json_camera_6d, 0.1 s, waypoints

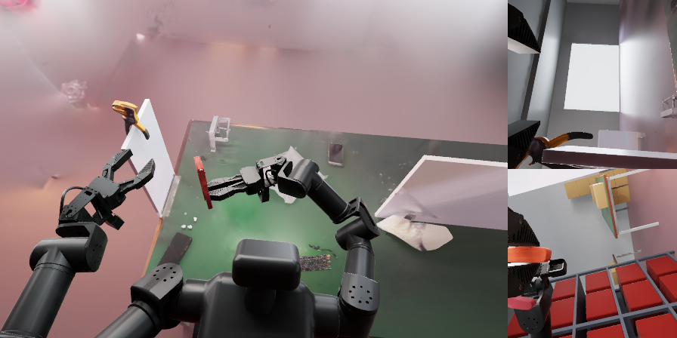R -149 76 940, -94 26 -21, 33 63 -71, 19. L -333 -37 869, 44 -70 56, -90 -35 27, 80. Camera 1222, 3 -57 -82
{"right": {"position": [-0.149, 0.076, 0.940], "rotation": [0.057, 0.733, 0.678, 0.329, 0.627, -0.706], "gripper": 0.019}, "left": {"position": [-0.333, -0.037, 0.869], "rotation": [-0.009, 0.624, 0.782, -0.897, -0.350, 0.269], "gripper": 0.080}}

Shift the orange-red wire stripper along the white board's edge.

{"right": {"position": [-0.148, 0.076, 0.940], "rotation": [0.056, 0.730, 0.681, 0.330, 0.630, -0.703], "gripper": 0.000}, "left": {"position": [-0.234, 0.023, 0.868], "rotation": [0.075, 0.745, 0.663, -0.541, -0.528, 0.654], "gripper": 0.081}}
